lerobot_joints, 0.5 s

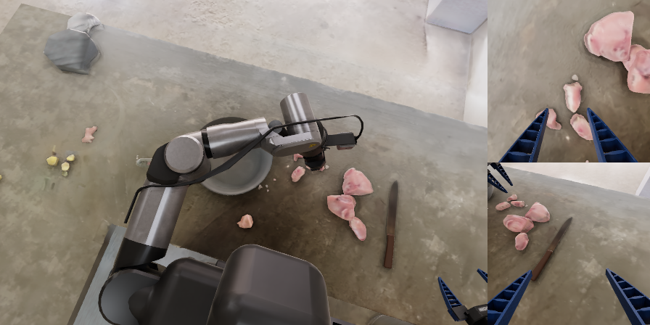R joints 43 -58 -68 -96 57 -80 30, 237 -513 159, 70 38 -60, 47 -88 -1, 101. L joints -100 25 -69 -62 -86 -71 -83, 467 -103 83, 16 -34 -93, -91 -41 0, 53. Camera 135 25 931, 28 9 -96, 30 -95 0
{"right_j1.pos": 43.3, "right_j2.pos": -57.8, "right_j3.pos": -67.7, "right_j4.pos": -96.5, "right_j5.pos": 57.0, "right_j6.pos": -80.4, "right_j7.pos": 29.9, "right_grip.pos": 100, "left_j1.pos": -99.8, "left_j2.pos": 24.7, "left_j3.pos": -68.8, "left_j4.pos": -62.0, "left_j5.pos": -85.8, "left_j6.pos": -70.7, "left_j7.pos": -83.2, "left_grip.pos": 52}

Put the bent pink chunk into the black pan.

{"right_j1.pos": 43.3, "right_j2.pos": -57.8, "right_j3.pos": -67.7, "right_j4.pos": -96.5, "right_j5.pos": 57.0, "right_j6.pos": -80.4, "right_j7.pos": 29.9, "right_grip.pos": 99, "left_j1.pos": -100.1, "left_j2.pos": 20.8, "left_j3.pos": -69.5, "left_j4.pos": -58.6, "left_j5.pos": -86.4, "left_j6.pos": -69.6, "left_j7.pos": -82.9, "left_grip.pos": 52}
